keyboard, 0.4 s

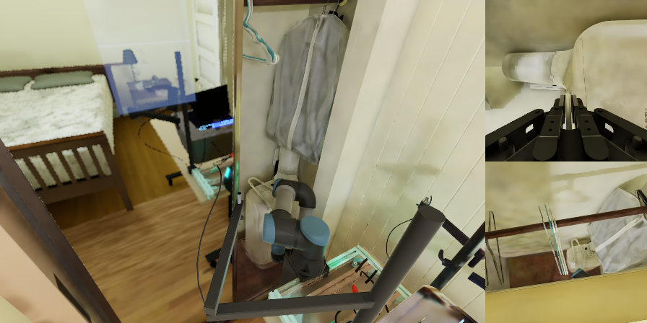R 263 1129 1079, 23 -4 97, 0 100 4, 8. Camera 1039, 0 56 83, 100 0 0

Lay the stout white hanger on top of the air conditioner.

> r1 w1 x8
